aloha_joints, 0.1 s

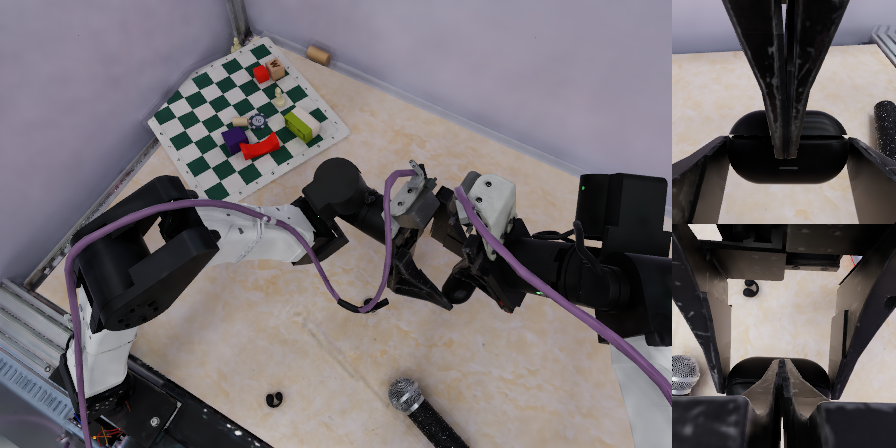R joints 22 107 107 -64 -40 -54, 366 -65 231, 5 73 -68, 100 -8 -1, 0. L joints -28 123 72 70 68 -18, 364 -71 205, -12 -99 11, -99 12 2, 69. Camera 142 -5 753, 35 19 -92, 49 -87 1
[-0.491, 2.141, 1.256, 1.213, 1.186, -0.314, 0.79, 0.383, 1.864, 1.874, -1.115, -0.698, -0.940, 0.00]

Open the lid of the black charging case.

[-0.483, 2.138, 1.256, 1.216, 1.184, -0.313, 0.32, 0.360, 1.856, 1.887, -1.166, -0.677, -0.956, 0.00]
